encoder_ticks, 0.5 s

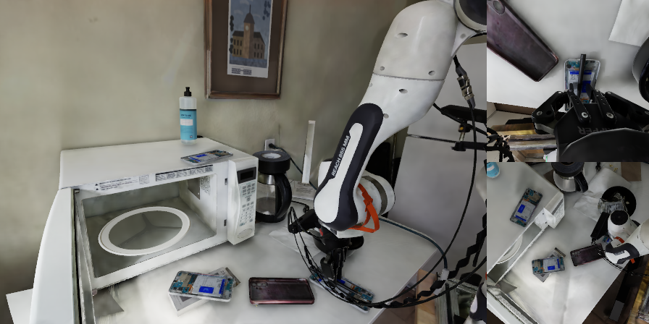R joints 35 13 -36 -162 26 163 156, 309 -48 23, -14 2 -99, -8 -100 -1, 36. Camera 197 550 524, 57 -76 -29, -79 -61 4
2441,2200,1639,207,2349,3906,3824,36

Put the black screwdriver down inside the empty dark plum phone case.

2441,2204,1639,210,2349,3906,3823,0
